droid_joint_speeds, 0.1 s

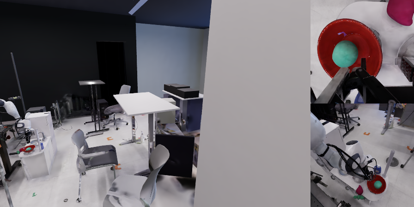R joints 15 72 -18 -93 0 161 -2, 600 -77 120, -1 -30 -95, -18 94 -29, 60. Camera 1701 -2615 1276, 31 91 -26, 95 -32 0

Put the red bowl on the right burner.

[-0.18, -0.18, 0.16, -0.31, 0.37, 0.10, -0.98, 0.32]
